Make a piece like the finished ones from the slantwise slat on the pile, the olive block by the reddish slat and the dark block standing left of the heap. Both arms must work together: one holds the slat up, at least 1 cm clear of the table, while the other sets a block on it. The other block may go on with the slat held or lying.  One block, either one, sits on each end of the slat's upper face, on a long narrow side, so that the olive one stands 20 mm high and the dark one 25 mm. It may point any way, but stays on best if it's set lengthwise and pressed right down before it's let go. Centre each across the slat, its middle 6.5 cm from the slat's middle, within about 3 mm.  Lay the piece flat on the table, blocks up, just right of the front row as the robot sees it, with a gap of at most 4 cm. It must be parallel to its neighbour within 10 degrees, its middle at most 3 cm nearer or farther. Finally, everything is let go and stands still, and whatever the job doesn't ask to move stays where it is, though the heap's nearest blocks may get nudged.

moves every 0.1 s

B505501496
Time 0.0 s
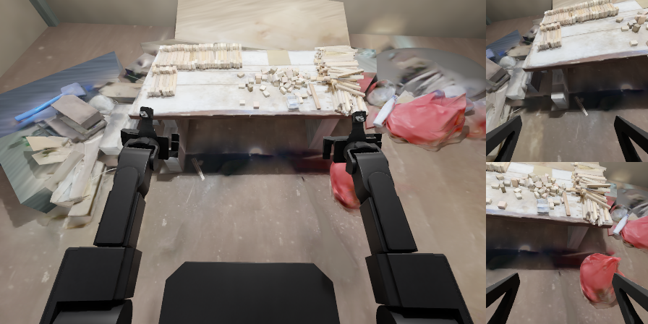C559 R579631349512554583599483496100e582606231 L438630352490554584598517500099e433606235

L499497501 B510502493
L500496501 B515502491
L500496501 B519503490
L499497501 B520504490
L500497501 B520505490
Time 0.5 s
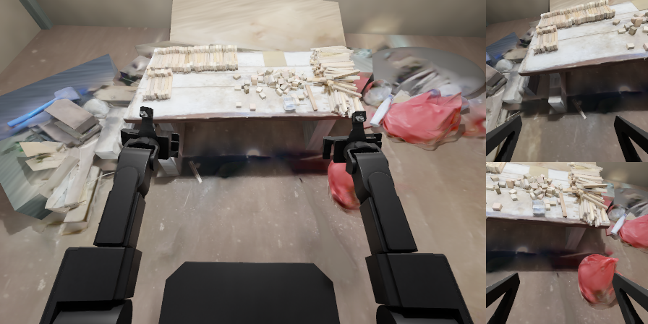C559 R579630350512554584599483496100e582605232 L438629353490554584598517500099e433605235

L500497501 B520505489
L500498501 B520505489
L499498501 B520505489
L500498501 B520505489
B520505490
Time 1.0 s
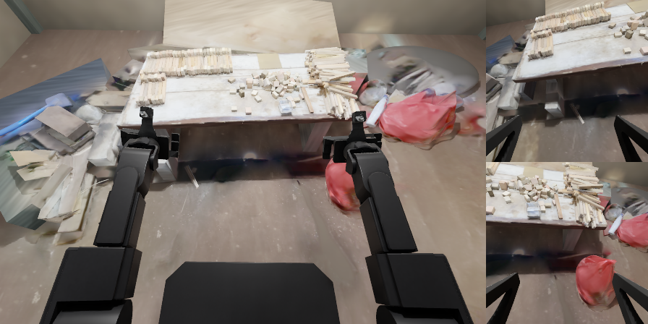C560 R575632347512554584599483496100e578607230 L435631350490554584598517501099e429607232

B520505490
B521504489
B521504489
B521504489
B520505489
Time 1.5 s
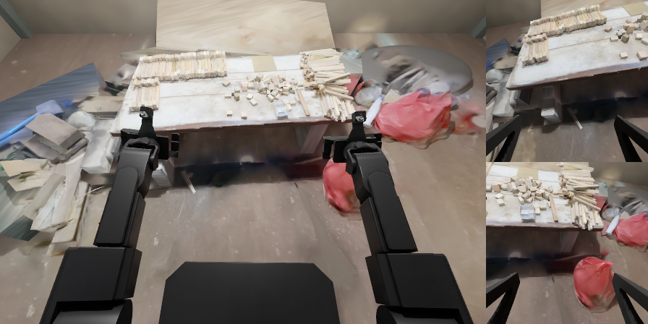C560 R578632347512554583599483496100e581608230 L438632351490554584598517500099e432607233

B520505489
B520505489
B520505489
B520505490
B520505490
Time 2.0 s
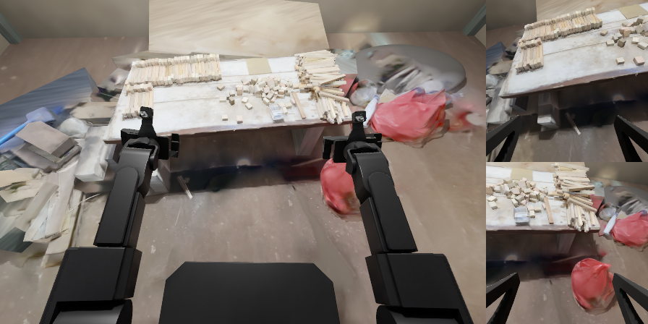C560 R581634347513554583598483495100e582610229 L441634352491554584598517499099e433609235

B520505489
B520505489
B520505489
B520505489
B520505489
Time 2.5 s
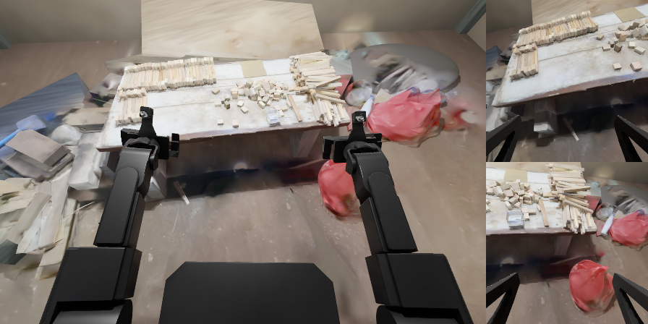C560 R576630343512554584599483496100e580606226 L436630346490554584598517501099e431605229

B520505489
B520505490
B520505490
B520504490
B520504489
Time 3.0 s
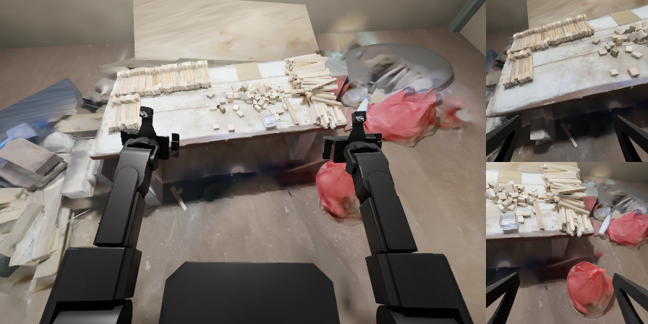C561 R576633346512554584599483497100e580609228 L436632348490554584598517501099e431608231

B520504489
B520505489
B520505489
B520505489
B520505489
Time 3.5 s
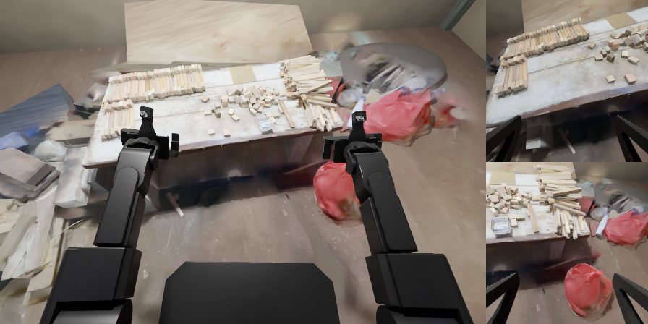C560 R576633349512554584599483497100e580608231 L436632351490554584598517501099e431608234

B520505489
B520505490
B520505490
B520504490
B520504489
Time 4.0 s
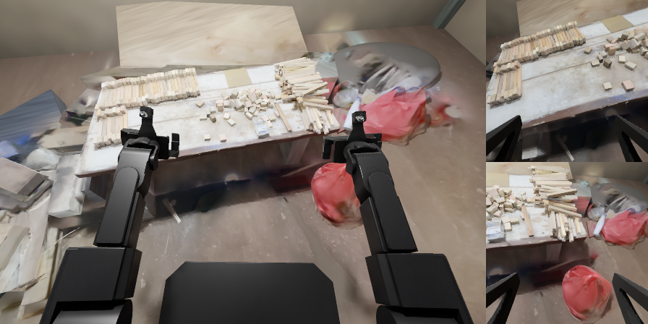C560 R578631348512554584599483497100e582606231 L438630350490554584598517501099e433606233

B520504489
B520504489
B520504489
B520504489
B521504489
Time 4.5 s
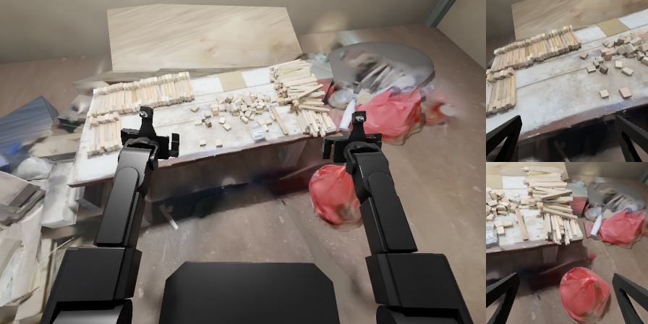C560 R576632350512554584599483497100e580608233 L436632352490554584598517501099e431607235

B521503489
B521503490
B521503490
B520503490
B520502489
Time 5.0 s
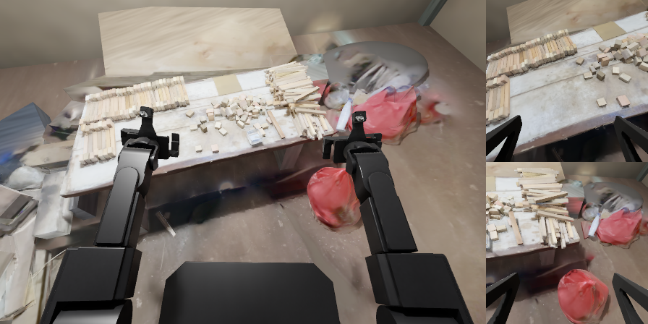C560 R576632346511554584599483498100e581607229 L435631347489554584598517502099e431607230

B520502489
B521502489
B521502489
B521503489
B521503489
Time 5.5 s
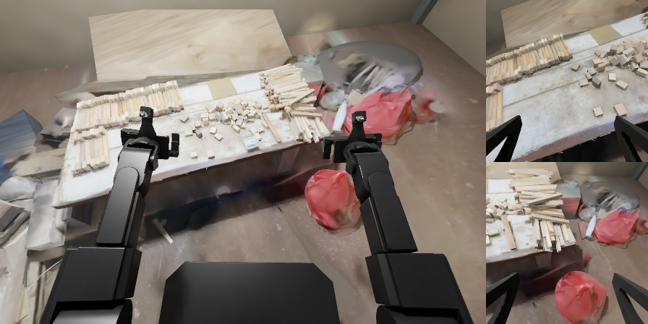C559 R575632347512554584599483497100e579607230 L435631350490554584598517501099e430607233

B521503490
B521502490
B520502490
B520502489
B520502489
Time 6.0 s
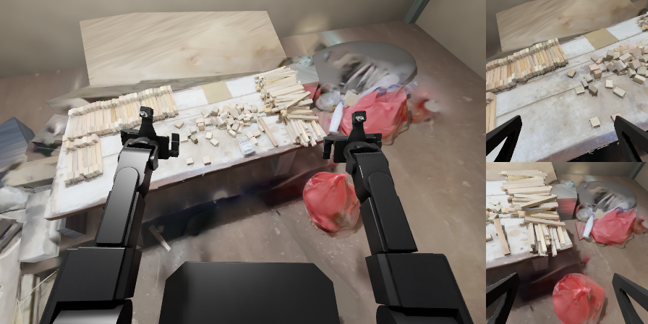C560 R575631350512554584599483497100e579607233 L435630353490554584598517501099e430606235

B520502489
B521502489
B521503489
B521503489
B521503489
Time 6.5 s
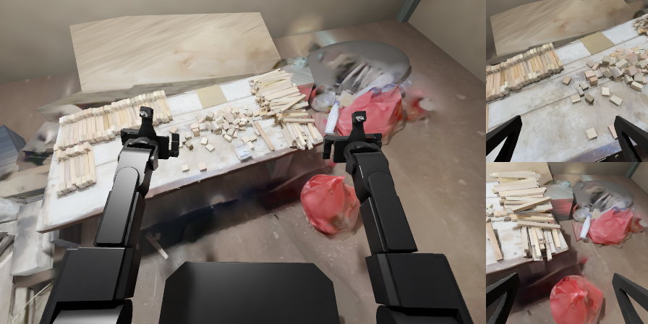C560 R578632348512554584599483497100e582607230 L438631350490554584598517501099e432607233

B521503489
B521502490
B521502490
B521502489
B521502489
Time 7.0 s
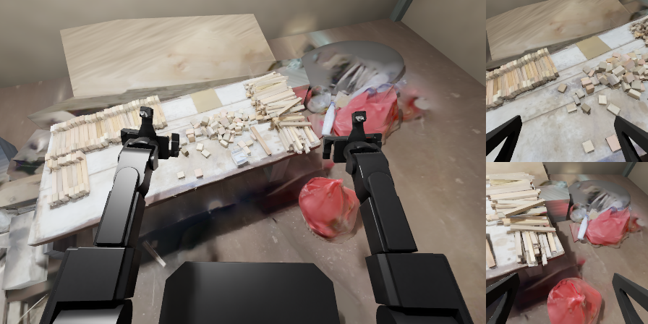C559 R575630350512554583599483496100e578606233 L435629354490554584598517500099e429605236

B520503489
B520503489
B520503489
B521502489
B521502490
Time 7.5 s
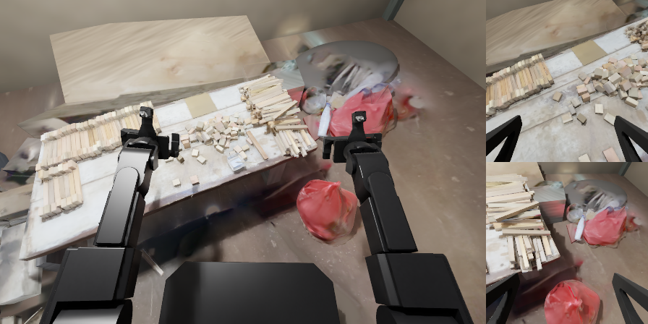C560 R575631344512554584599483497100e579606226 L435630346490554584598517501099e430605229

B521502490
B521502490
B521503489
B521503489
B521503489
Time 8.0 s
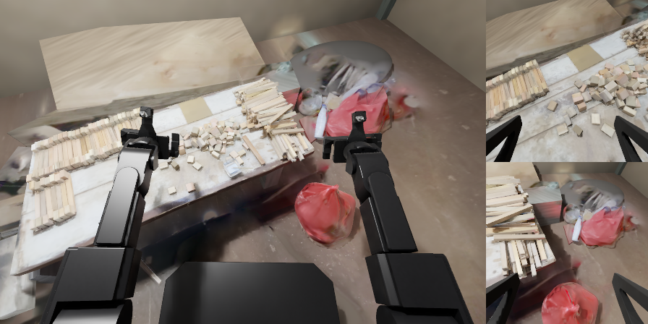C559 R580631354512554584599483496100e584606236 L440630357490554584598517500099e434606239

B521503489
B521502489
B520502489
B520502489
B520503490
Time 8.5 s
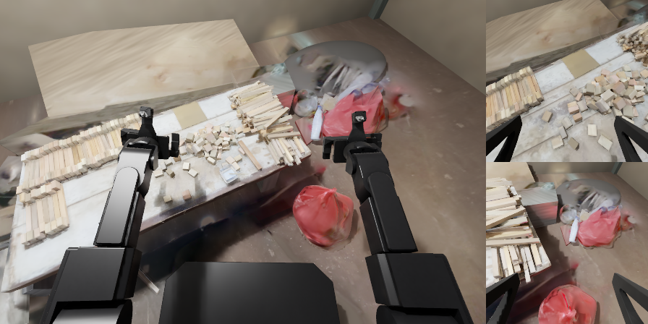C559 R577631351512554584599483496100e580607233 L437631353490554584598517501099e431606236

B521503490
B521503490
B521503489
B521502489
B521502489
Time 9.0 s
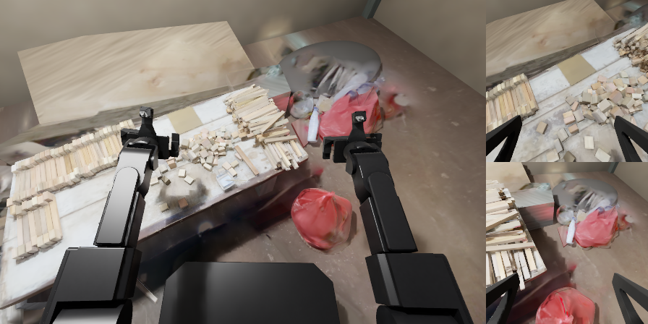C560 R579633350512554584599483497100e582609233 L438632353490554584598517501099e433608235

B521502489
B521503489
B521503489
B521503489
B521503490
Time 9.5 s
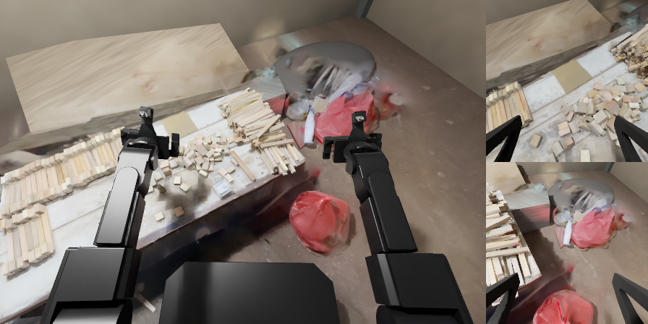C560 R577632347511554584599483497100e581607230 L436631349489554584598517501099e432607232

B521503490
B520503490
B520502489
B520502489
B521502489
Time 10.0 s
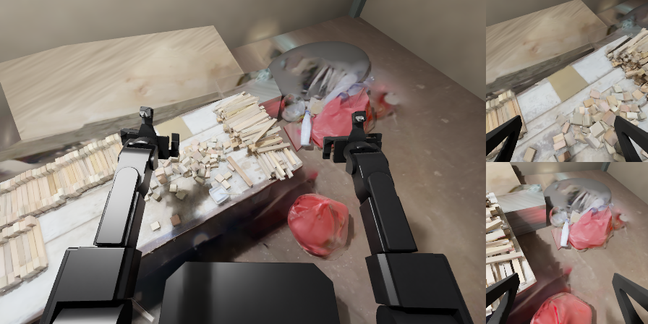C560 R579632348512554584599483497100e583608231 L439632351490554584598517501099e433607233

B521503489
B521503489
B521503489
B521503490
B521503490
